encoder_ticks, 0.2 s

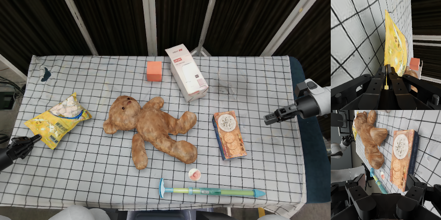R joints 83 -74 -103 -110 -21 91 -64, 434 -366 149, -28 82 -50, 15 -47 -87, 75. L joints 47 27 23 -139 -76 104 30, 308 537 54, 75 -48 -46, 39 -24 89, 2. Camera 163 5 841, 37 2 -93, 8 -100 1
2996,1201,871,797,1814,3085,1318,75,2579,2350,2306,468,1182,3232,2389,2

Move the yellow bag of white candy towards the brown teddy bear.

2996,1201,872,797,1814,3085,1318,75,2578,2343,2307,463,1182,3235,2387,0
